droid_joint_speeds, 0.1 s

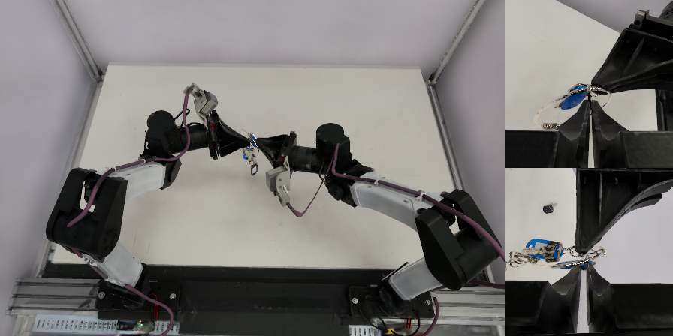R joints 34 87 45 28 -42 -81, 322 16 212, 24 95 -19, 34 10 94, 2. L joints -16 93 43 56 58 -27, 333 54 212, 27 -96 -2, -90 -25 36, 2. Camera -171 21 956, 50 1 -87, 2 -100 0

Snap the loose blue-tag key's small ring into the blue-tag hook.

[0.00, 0.00, 0.00, 0.00, 0.00, 0.00, 1.00, 0.00, 0.00, 0.00, 0.01, 0.02, -0.01, 1.00]
